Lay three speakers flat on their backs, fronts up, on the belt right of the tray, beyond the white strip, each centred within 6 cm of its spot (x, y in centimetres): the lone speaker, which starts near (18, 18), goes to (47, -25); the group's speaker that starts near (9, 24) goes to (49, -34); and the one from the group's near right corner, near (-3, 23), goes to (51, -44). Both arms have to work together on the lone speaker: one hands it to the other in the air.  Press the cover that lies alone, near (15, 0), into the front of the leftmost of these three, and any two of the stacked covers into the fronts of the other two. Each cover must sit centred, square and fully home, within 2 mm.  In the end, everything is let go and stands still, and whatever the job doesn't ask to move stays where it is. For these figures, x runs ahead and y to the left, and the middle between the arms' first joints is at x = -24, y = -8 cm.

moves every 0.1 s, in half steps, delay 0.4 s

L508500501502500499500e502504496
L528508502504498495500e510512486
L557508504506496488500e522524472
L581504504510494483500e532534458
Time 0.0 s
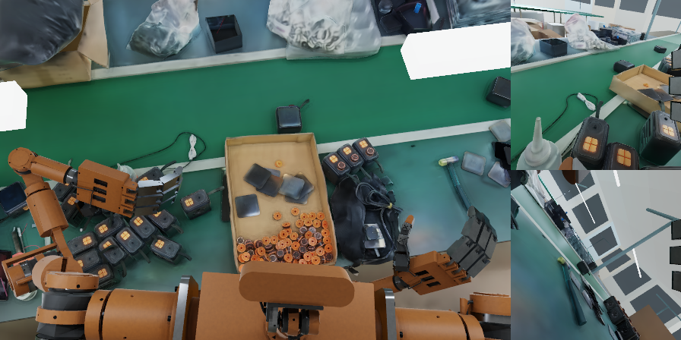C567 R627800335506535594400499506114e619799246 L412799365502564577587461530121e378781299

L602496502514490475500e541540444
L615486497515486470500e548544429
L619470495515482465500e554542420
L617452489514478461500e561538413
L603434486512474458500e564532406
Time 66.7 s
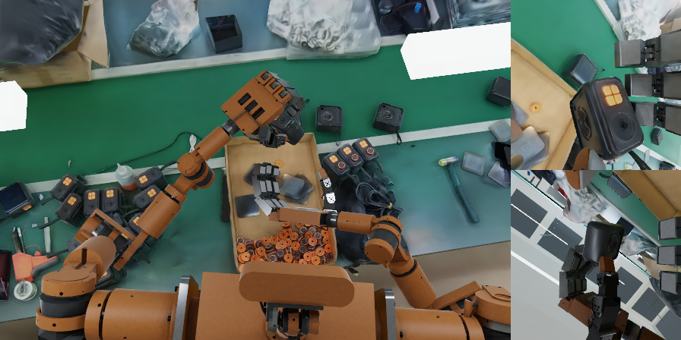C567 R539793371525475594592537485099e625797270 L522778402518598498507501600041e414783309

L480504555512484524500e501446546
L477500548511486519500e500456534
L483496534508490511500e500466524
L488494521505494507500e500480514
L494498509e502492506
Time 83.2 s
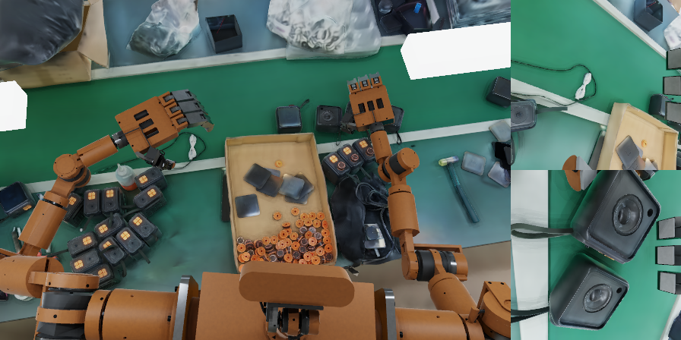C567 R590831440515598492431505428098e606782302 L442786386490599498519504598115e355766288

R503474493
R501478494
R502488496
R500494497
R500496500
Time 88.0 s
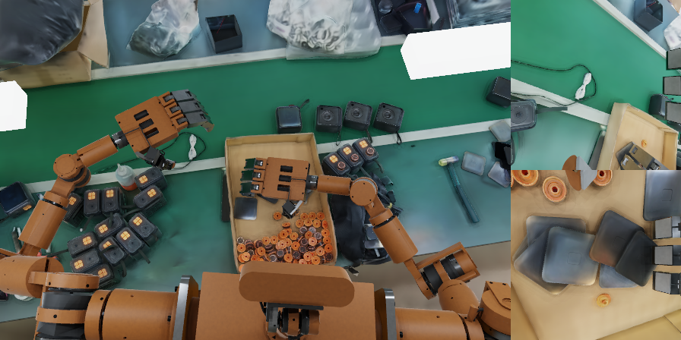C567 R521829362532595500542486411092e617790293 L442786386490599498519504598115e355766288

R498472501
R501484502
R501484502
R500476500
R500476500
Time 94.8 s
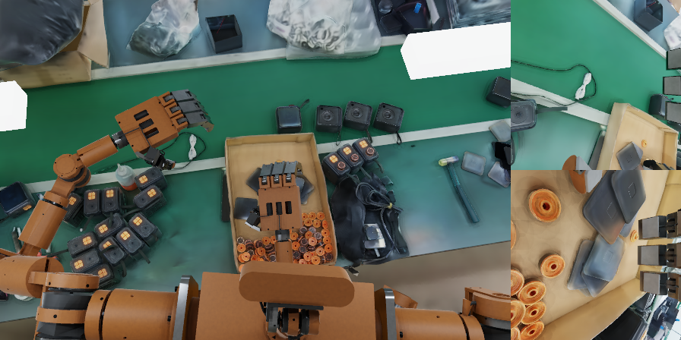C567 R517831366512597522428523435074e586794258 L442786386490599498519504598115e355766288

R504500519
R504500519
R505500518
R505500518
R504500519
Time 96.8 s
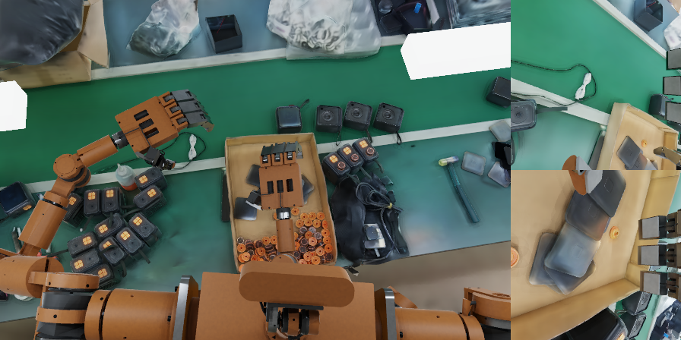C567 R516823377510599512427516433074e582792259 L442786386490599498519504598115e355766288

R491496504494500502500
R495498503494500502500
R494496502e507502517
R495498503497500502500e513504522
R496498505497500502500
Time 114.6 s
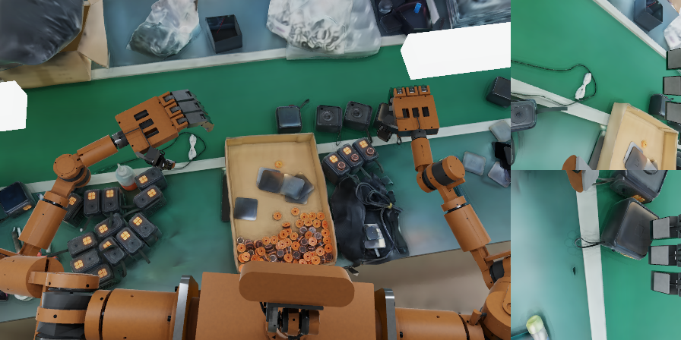C567 R616817423501598481421489440088e657776295 L442786386490599498519504598115e355766288

R501488502
R501494502
hold
hold
hold
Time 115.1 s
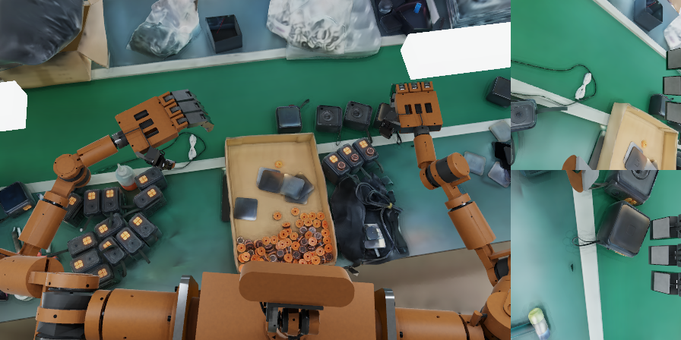C567 R616812423501598481420489440088e659774296 L442786386490599498519504598115e355766288

hold
R475500496502498499500e488508501
R416500488505496497500e459522507
R353492476507494495500e424536514
R314472465512492496500e400544514
R316454458516496501500e393542507
R346444459515498504500e402534500
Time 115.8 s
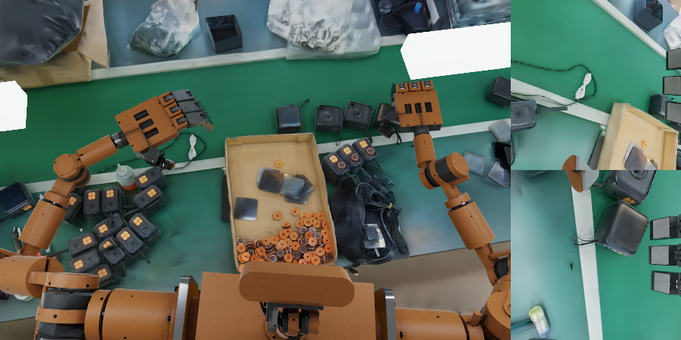C567 R613811423502598482420491441088e656775296 L442786386490599498519504598115e355766288

R403458470511500505500e436520496
R461480486e473508497
R496498498
hold
hold
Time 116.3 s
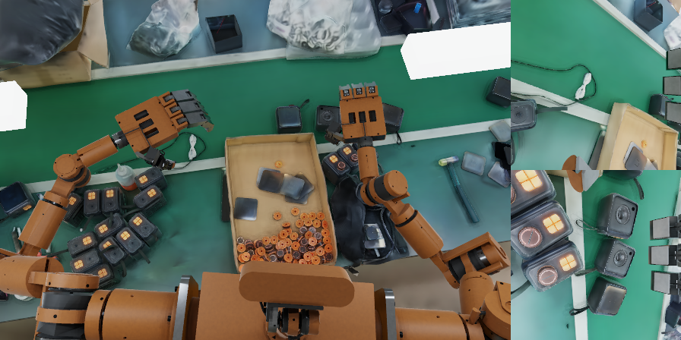C567 R569802413502600494424497435088e634784299 L442786386490599498519504598115e355766288

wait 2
R489510491499498498500e492504496
R455538468498496497500e471516483
R413566439497496495500e443530467
R374578408495492493500e416538449
R360568391497490495500e406536436
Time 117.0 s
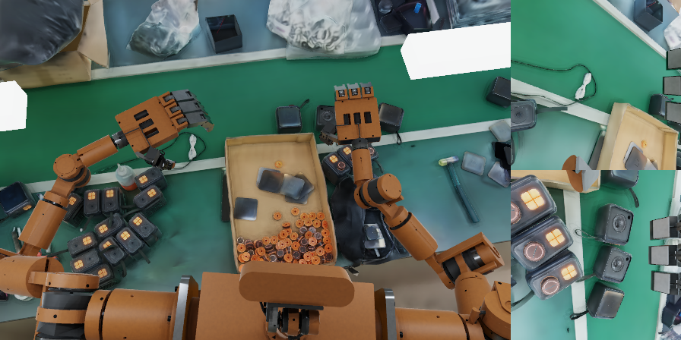C567 R567801412502600495423498436089e630785298 L442786386490599498519504598115e355766288

R351550382499490498500e402530430
R365526387502490499500e410520431
R391506408504492499500e428512443
R433500442e455504463
R474498477e482502485
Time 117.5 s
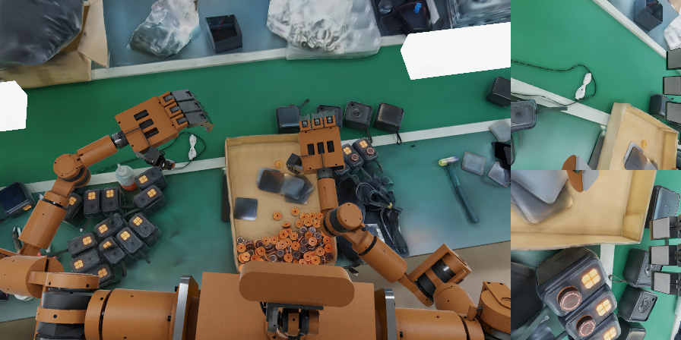C567 R540817392506599492427499431089e614792287 L442786386490599498519504598115e355766288

R495500496
hold
hold
hold
hold
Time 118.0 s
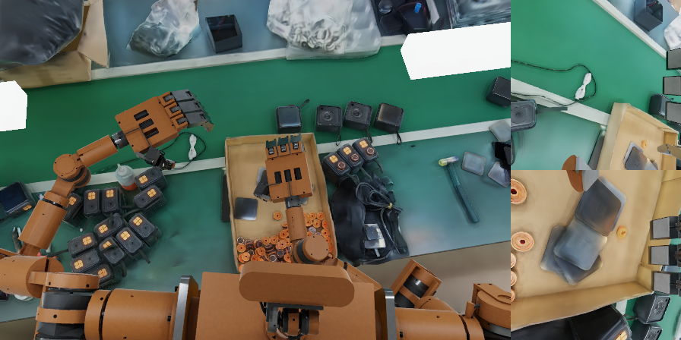C567 R520819375507600494431500428089e600795277 L442786386490599498519504598115e355766288

R502508499
R502518499501502502500
R501524502500504500491
R504528502499504498491e483502480
R503528500e483502475
R500528500500502500494
R500526500500504500495
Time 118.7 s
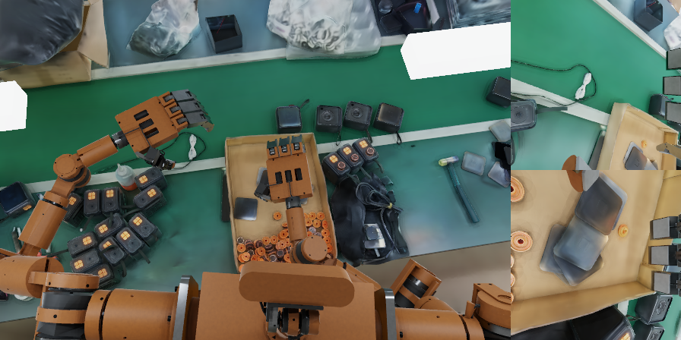C567 R521821376506600494430501429083e599795276 L442786386490599498519504598115e355766288

R500522500
R500520500
R500520500e490500485
R500514500e487500482
R499512498
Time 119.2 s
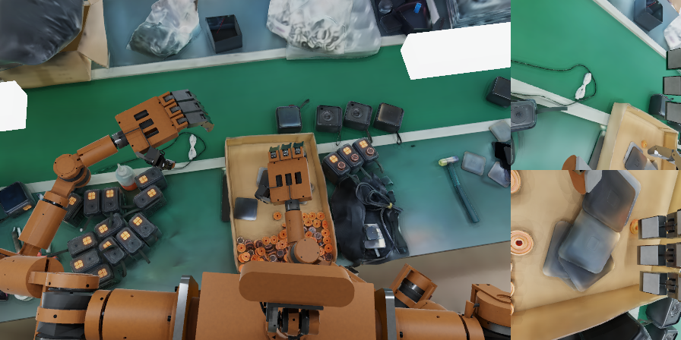C567 R521829376506600494427500431073e597795273 L442786386490599498519504598115e355766288

R500514500
R501512502
R500508503502498499500
R498506504502496499492
R498504504503496498492e498502490
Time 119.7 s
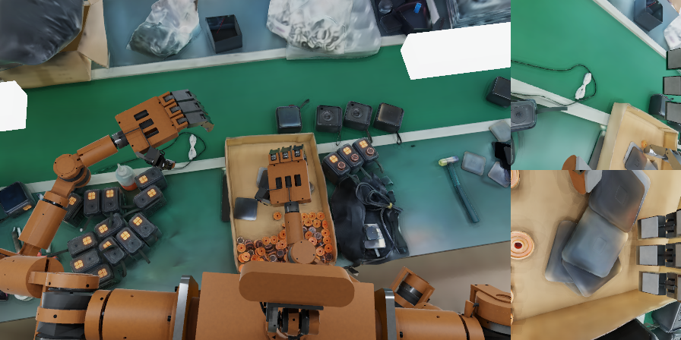C567 R522833376507600494427501432072e595795271 L442786386490599498519504598115e355766288

R497500502503498500496e492502486
R500502500500498500495
R500500500
hold
R500498500
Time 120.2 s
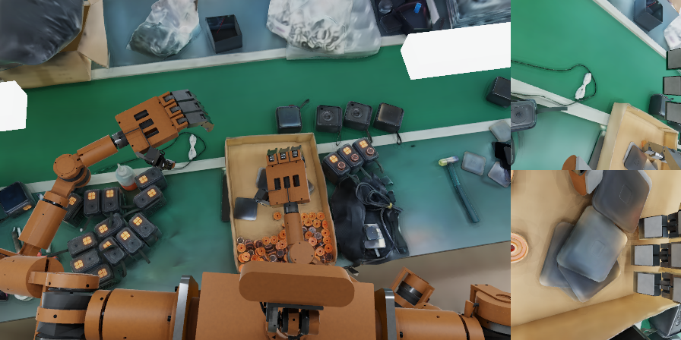C567 R521834377507600496429502430061e595795271 L442786386490599498519504598115e355766288

R500494500
R500490500
R499486498
R499480498500500500496e495500489
R500476500
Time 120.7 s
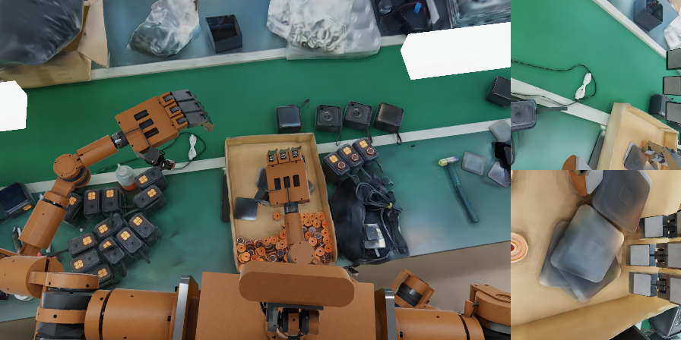C567 R521834377508600496429502429058e595795270 L442786386490599498519504598115e355766288

R498482501
R498488501
R500496500
hold
hold
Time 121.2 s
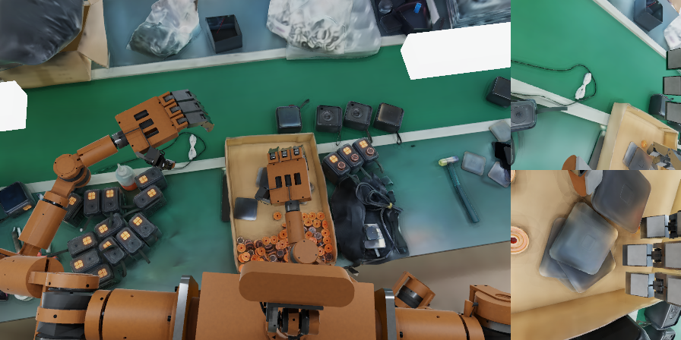C567 R522830377508600496429503430054e594795268 L442786386490599498519504598115e355766288

hold
R526476540501504502500e508498521
R586418626506516508500e524490569
R626360680510522515500e534478601
R612366649512518514500e531478586
R548438562506506508500e515490536
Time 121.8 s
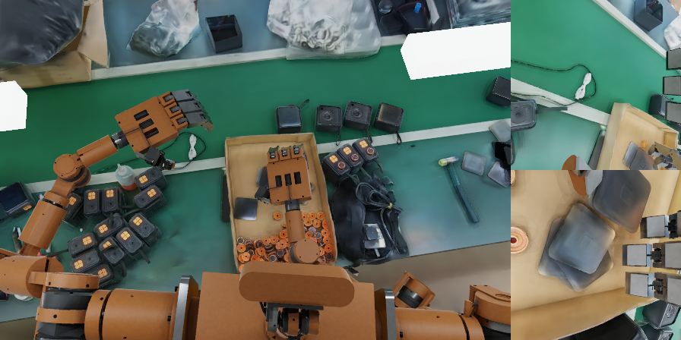C567 R522828378508600495429502430054e595795270 L442786386490599498519504598115e355766288

R505488511
hold
hold
hold
R516512516498498497500e510498510
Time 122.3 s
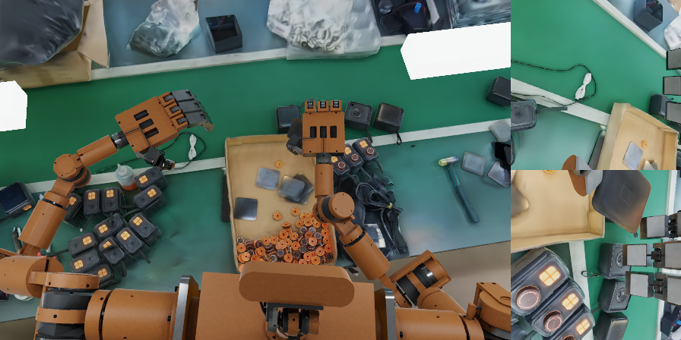C567 R543805407499600502421500439054e601792286 L442786386490599498519504598115e355766288

R563542558493494490500e540492536
R624560604488492486500e575480562
R682548634489494488500e600466576
R702510634495496496500e605458573
R682476609501500504500e591458556
R625466571505502507500e561468535
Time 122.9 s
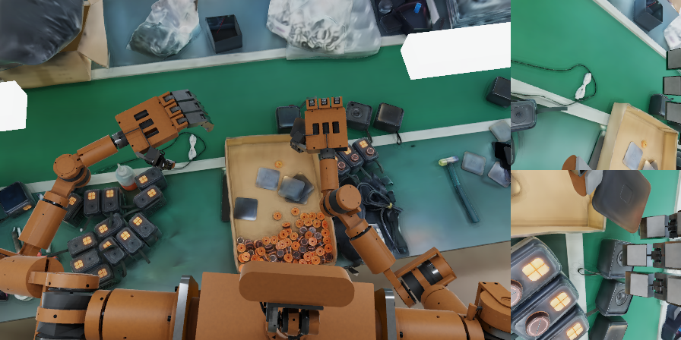C567 R551811414503600497423501436054e606790289 L442786386490599498519504598115e355766288

R555482530e526486513
R505494507
hold
hold
hold
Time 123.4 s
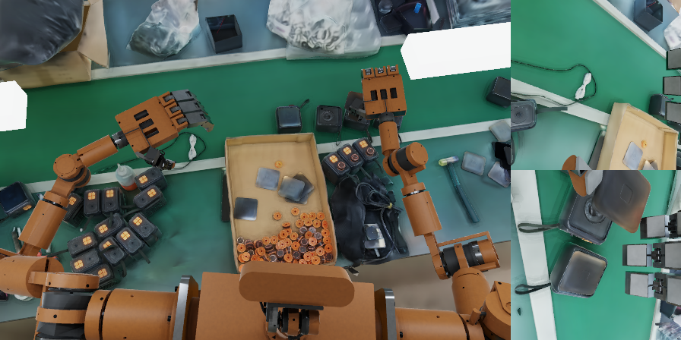C567 R593812441506600495423501436054e627782304 L442786386490599498519504598115e355766288

R503508498
R507516495
R510522493
R513524494
R513526494
R511526495
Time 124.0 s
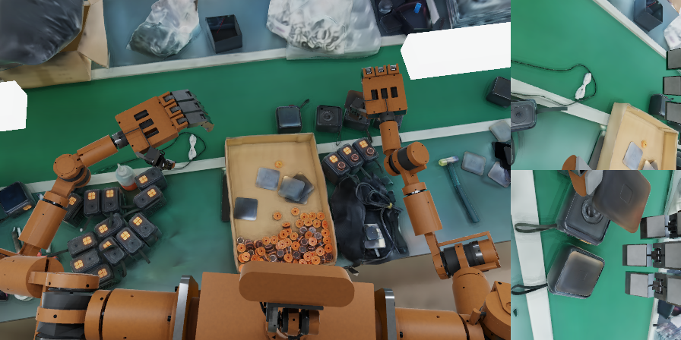C567 R593812441505600496424501435054e627782303 L442786386490599498519504598115e355766288

R508526494500502500500
R507518495
R500518497
R500522500
R503518500
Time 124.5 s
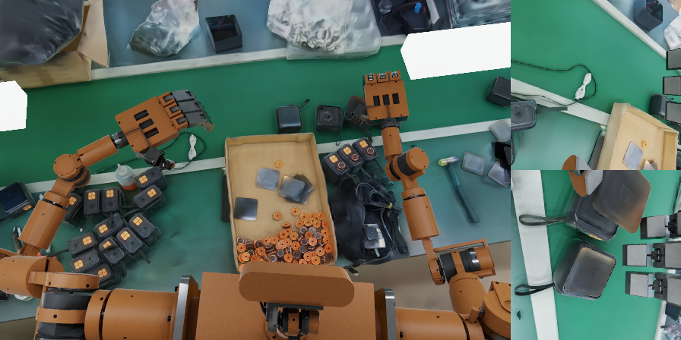C567 R596819439505600496424501435054e623784300 L442786386490599498519504598115e355766288

R499516498e474500498
R499512498e483498500
R503510500
R501506502502500499518
R501504502502500499518
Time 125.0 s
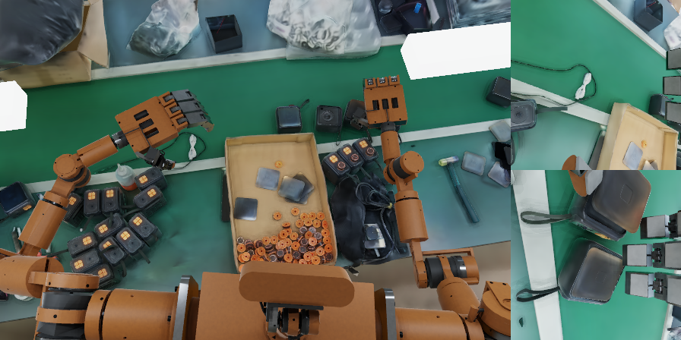C567 R597824439505600495423500436054e614786298 L442786386490599498519504598115e355766288

R503498500502502499516e486500498
R503490500502500499513e472500495
R500484497500502497500
R495476496
R492484496e602502509
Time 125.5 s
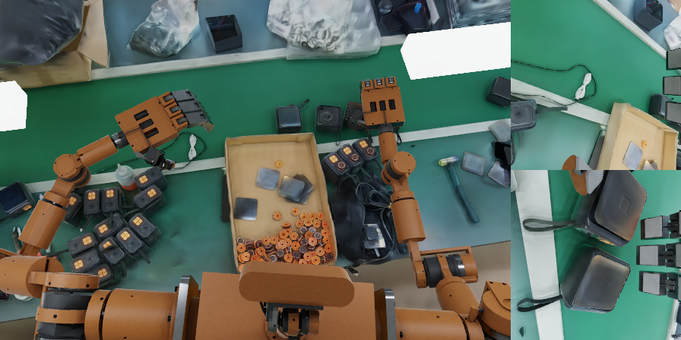C567 R596825439504600495424499435076e612786298 L442786386490599498519504598115e355766288

R488490489496508501500e636512509
R488484486498514497500e634514506
R480480482497516495500e636518505
R480488482496512498500e665528509
R481496484494512502500e699544512
